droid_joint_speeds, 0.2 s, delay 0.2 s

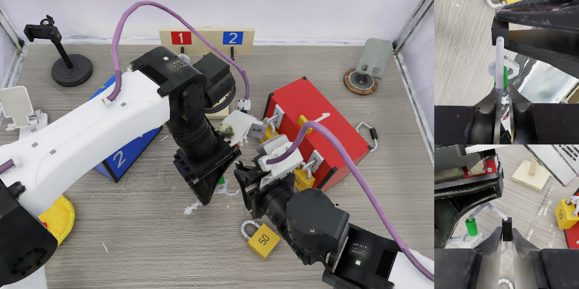R joints 57 59 29 15 27 6, 241 -61 188, 84 48 -23, 50 -87 1, 10. L joints -43 114 108 -81 29 13, 205 7 173, -31 -39 -87, -76 -44 47, 7. Camera 5 0 720, 48 -2 -88, -1 -100 2

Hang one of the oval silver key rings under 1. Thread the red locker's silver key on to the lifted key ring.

[0.00, 0.00, 0.00, 0.00, 0.01, 0.00, 1.00, 0.00, 0.00, 0.00, 0.00, 0.00, 0.00, 1.00]
